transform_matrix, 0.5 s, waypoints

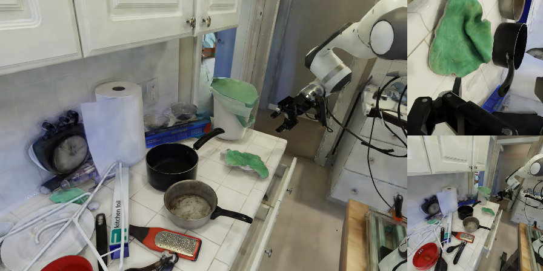R 472 -331 158, 46 71 -54, 28 46 84, 88. Camera 320 565 602, 39 -76 -52, -86 -50 8
matrix: -0.846 0.275 0.457 0.472 0.533 0.460 0.710 -0.331 -0.015 0.844 -0.536 0.158; gripper: 0.088

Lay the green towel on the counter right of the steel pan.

matrix: -0.849 0.286 0.443 0.468 0.528 0.463 0.712 -0.329 -0.002 0.839 -0.545 0.158
